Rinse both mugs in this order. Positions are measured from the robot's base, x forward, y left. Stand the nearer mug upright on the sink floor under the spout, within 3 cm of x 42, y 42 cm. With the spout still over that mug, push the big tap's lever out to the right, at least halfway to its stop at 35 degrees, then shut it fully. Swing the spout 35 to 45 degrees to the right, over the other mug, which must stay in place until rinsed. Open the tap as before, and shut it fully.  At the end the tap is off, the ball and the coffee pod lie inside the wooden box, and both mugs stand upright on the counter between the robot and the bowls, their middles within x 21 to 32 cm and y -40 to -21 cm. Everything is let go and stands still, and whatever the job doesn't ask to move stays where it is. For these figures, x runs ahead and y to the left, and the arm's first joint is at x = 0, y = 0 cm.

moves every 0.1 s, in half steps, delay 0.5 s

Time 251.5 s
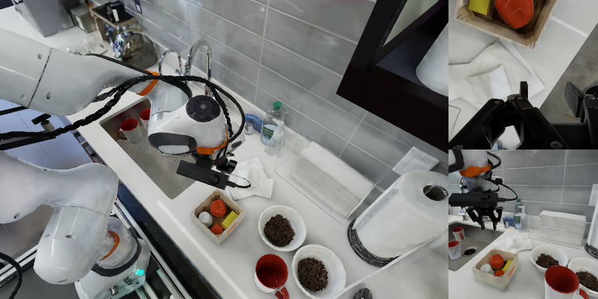C553 R495680364506598518407499537047e393560319

R435502564500510500500
R446500555500508500500
R445498558500508500500
R442498561501510502500
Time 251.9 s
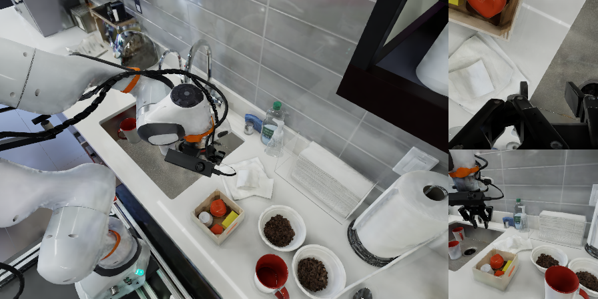C553 R487681372507599515408501540047e387562318

R435500570499510503500e481512496
R443500558500508504500e484510498
R441500557500508504500
R439502558498508505500
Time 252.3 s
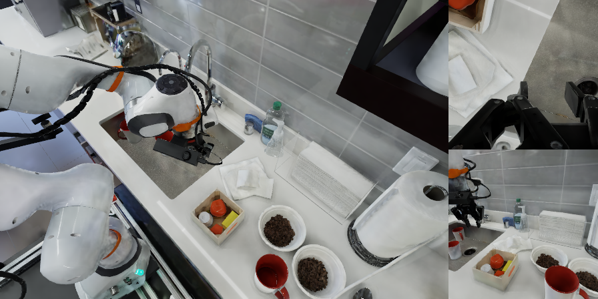C553 R479682380509599512410503543047e383565317

R431504565498510505500
R442502555498508505500
R442504555496508506500
R443506557496508506500
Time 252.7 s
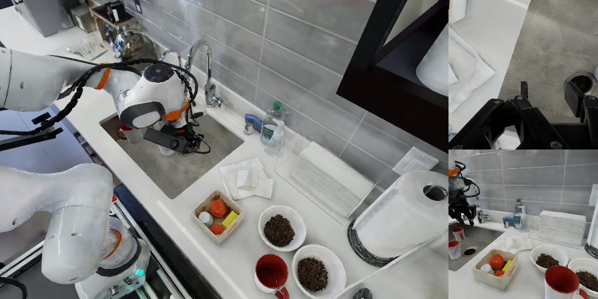C553 R471682391511599511411505546047e380567317

R438508562493510505500
R451508551495508504500e504502522
R452512553493508505500e509502529
R452518553493508505500
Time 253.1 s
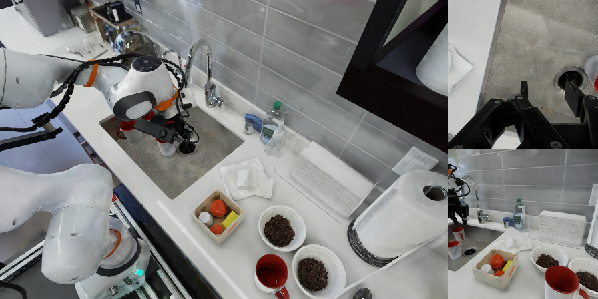C553 R463682399511599510413505548047e379568317

R445524564494508507500
R456520552494506507500
R456526553496506506500
R457532555496506506500
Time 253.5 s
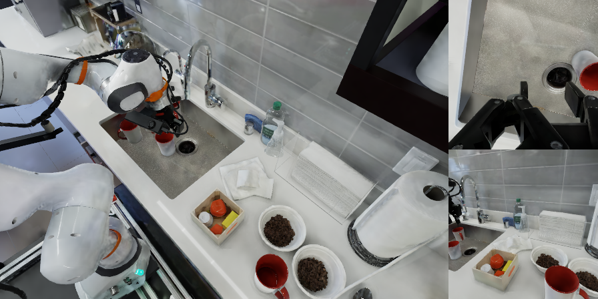C553 R454683408512599508414506551047e378569320

R451538562496506506500
R462532551496506506500
R463536555498504505500
R466544556499504503500
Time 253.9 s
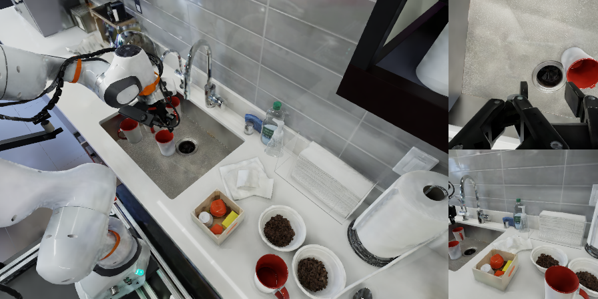C553 R447686416512599506415507553047e378571324

R462554562
R471546552e494534550
R475552552e488542552
R476558554500506500500
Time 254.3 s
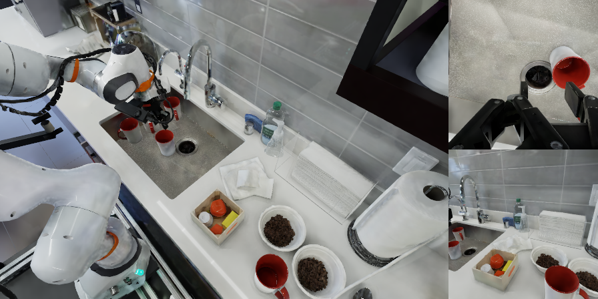C553 R439692425511599505416507554047e378573331

R472568560500506500500
R482558552502506499500
R482562554501506497500
R481566557
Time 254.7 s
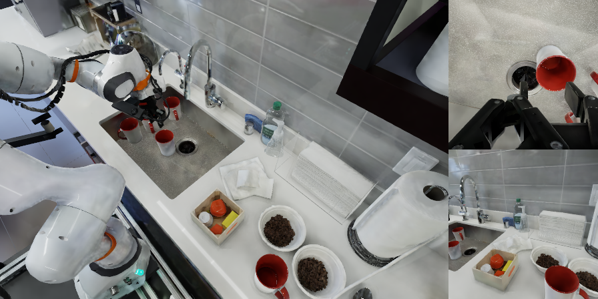C553 R433697432510599504416506554047e378576337

R476572561
R482564552
R491564544
R497560536
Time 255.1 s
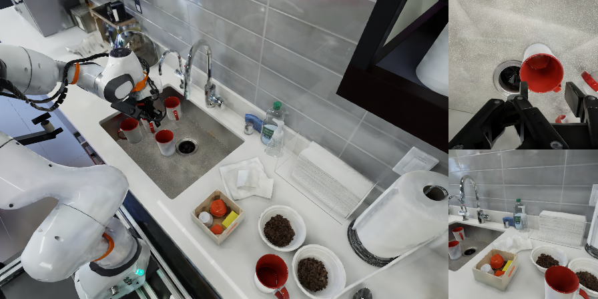C553 R427706440509599504416506555047e377582344

R499556530
R502550527
R502544523
R504538520
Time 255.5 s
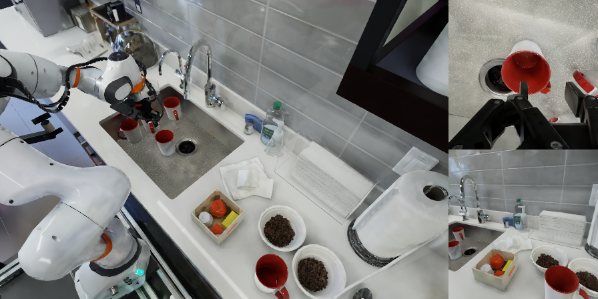C553 R423712446510599504417506555047e375588349

R505534518
R504532516
R503532514
R503532514
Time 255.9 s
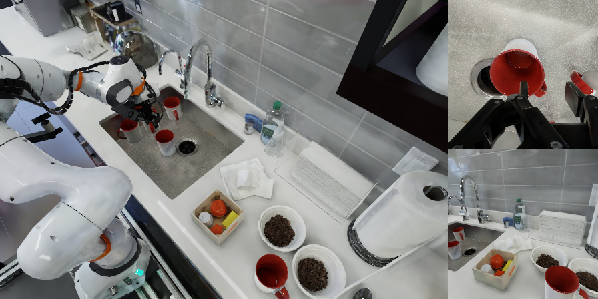C553 R421719450511599503417507555047e374594353

R504528511
R508522510
R509518507
R508516505
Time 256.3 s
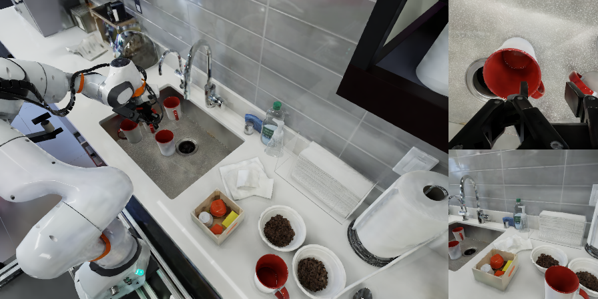C553 R420722452511599503417507555047e374597355

R508514503
R508514503
R508512503
R506510504
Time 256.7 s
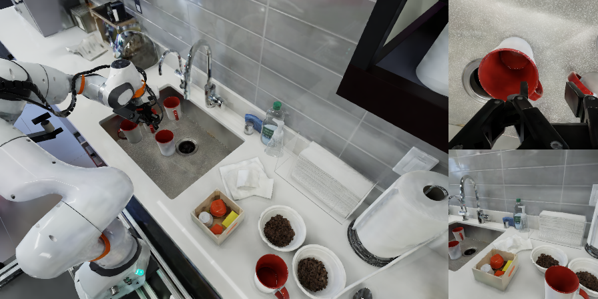C553 R420724452511599503417507555047e374598356

R503506503
hold
hold
R497496499
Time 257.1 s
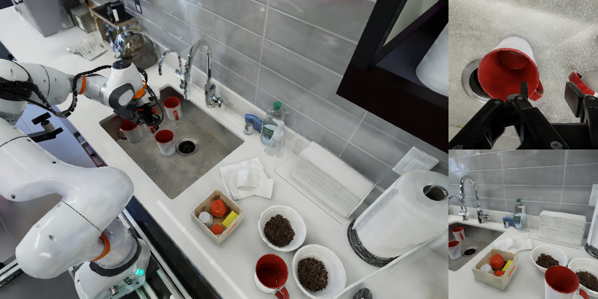C553 R421725453510599503418507556047e374599356

R497496499
R499496498
R499496498
R499496498
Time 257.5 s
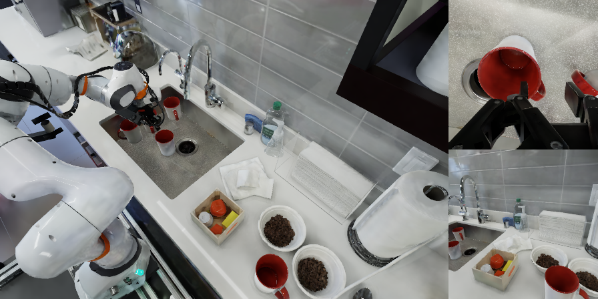C553 R421726453511599504418507557047e374601357

R499498498
R499498498
R499496498
R504526499
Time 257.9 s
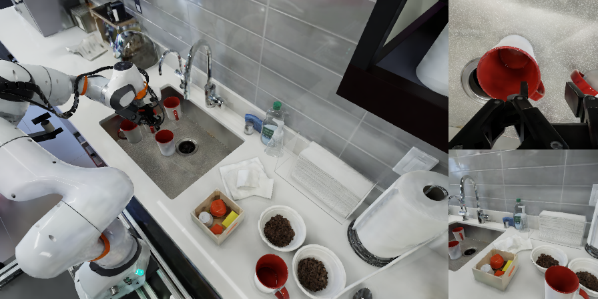C553 R421726453511599504418507556047e374601357

R507556502
R509556501
R514572503
R516580509
R513574512
R511564513
R509546512
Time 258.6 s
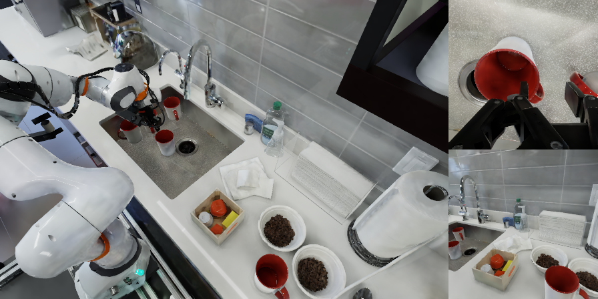C553 R421729453509599504418505556047e374602358

R504532511
R504522509
R503518507
R503516507
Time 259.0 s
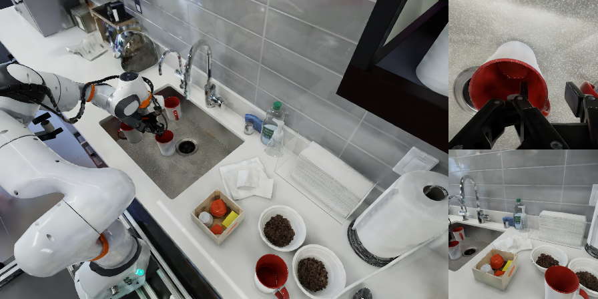C553 R422738453509600504418506557047e375606361

R503514507
R503514507502500499460
R504512505502500499460
R504512505502500499460
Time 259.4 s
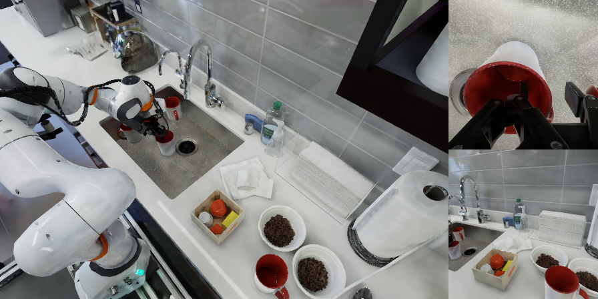C553 R423742453510599504418506557047e375610363

R503510503499500498468
R503508503499500498478
R501504502500500500488
R501504502500500500492
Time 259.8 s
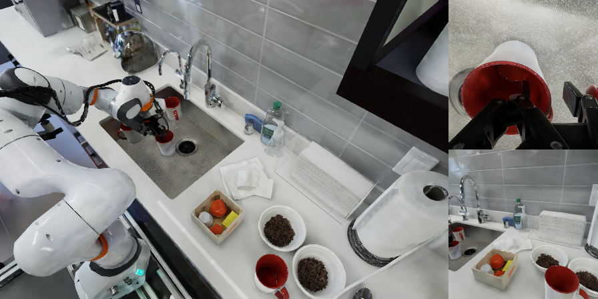C553 R423742454510599504418506557038e375610363

R500504500500500500492
R500504500500500500492
hold
hold
